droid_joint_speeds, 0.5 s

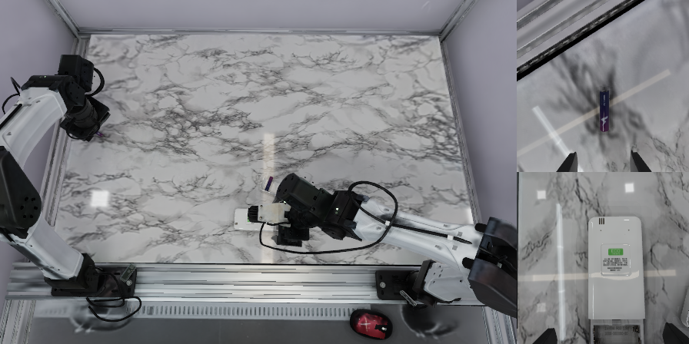R joints 62 95 55 -23 -14 -24, 147 -49 57, 1 50 -86, 100 -3 -1, 79. L joints 0 112 84 -55 -14 -60, 392 438 64, 13 24 -96, 87 -49 -1, 38. Camera 20 -7 863, 30 0 -95, 1 -100 0

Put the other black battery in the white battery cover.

[-0.01, 0.00, 0.01, -0.01, -0.01, -0.01, 0.15, 0.04, 0.05, -0.02, 0.11, 0.03, 0.05, 0.61]
